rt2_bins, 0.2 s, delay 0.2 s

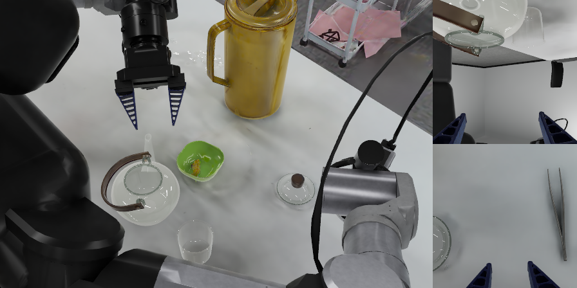R 513 -263 81, 50 24 -83, 28 -95 -11, 34. L 321 79 189, -50 -71 -50, 82 -58 0, 67. Camera -49 -486 946, 43 46 -78, 73 -68 0

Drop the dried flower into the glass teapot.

0 129 123 128 125 127 128 171 128 128 128 128 128 128 91
